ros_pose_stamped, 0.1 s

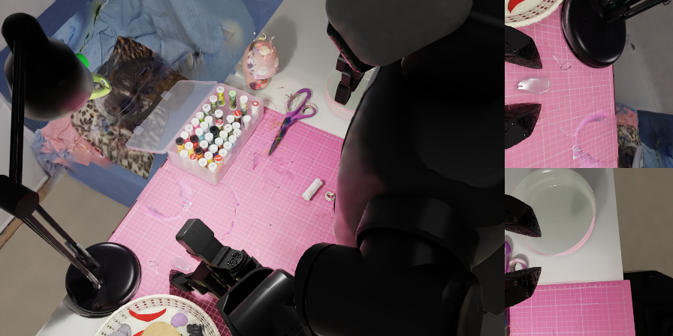R 180 -364 90, 0 -8 -100, 10 99 -8, 41. L 342 138 12, 70 -8 -71, -12 -99 -1, 47. Camera 59 382 964, 23 -46 -86, -90 -44 0
right_pose: {position: {x: 0.1801, y: -0.3643, z: 0.0904}, orientation: {x: -0.049, y: -0.998, z: 0.041, w: 0.000}}
right_gripper: {position: 0.0411}
left_pose: {position: {x: 0.3421, y: 0.1377, z: 0.0116}, orientation: {x: 0.922, y: -0.056, z: 0.382, w: 0.019}}
left_gripper: {position: 0.0470}

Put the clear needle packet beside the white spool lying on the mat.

right_pose: {position: {x: 0.1800, y: -0.3641, z: 0.0905}, orientation: {x: -0.050, y: -0.998, z: 0.041, w: 0.000}}
right_gripper: {position: 0.0417}
left_pose: {position: {x: 0.3421, y: 0.1385, z: 0.0106}, orientation: {x: 0.922, y: -0.055, z: 0.383, w: 0.019}}
left_gripper: {position: 0.0140}
